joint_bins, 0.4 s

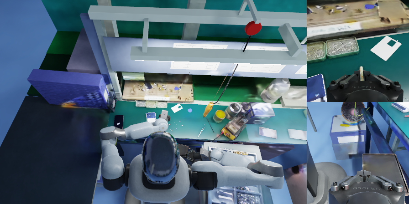R joints -47 7 -42 108 30 16 -23, 225 -191 -42, 16 74 -65, 98 -22 -1, 2. L joints 9 -72 52 -92 -93 20 -65, 556 -80 11, 66 -17 -73, -26 -97 0, 9. Camera -145 28 1368, 52 0 -86, 1 -100 1

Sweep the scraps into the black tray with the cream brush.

128 128 128 128 128 128 128 0 128 128 128 128 128 128 128 13
